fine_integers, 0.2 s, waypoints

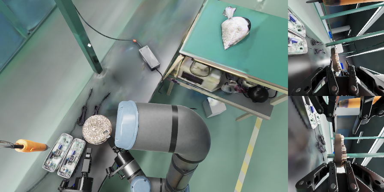R 265 -132 133, 90 -44 1, 0 1 100, 28. L 294 -32 148, 38 -92 2, -19 -6 98, 50. Camera 49 -90 1073, 15 -29 -95, -89 -46 0
26533,-13189,13332,13837,8654,8676,2821,29434,-3207,14788,15645,1455,4688,4982

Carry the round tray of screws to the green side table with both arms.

26519,-13209,13343,13799,8754,8817,3,29848,-3117,13325,15376,3611,3503,4960
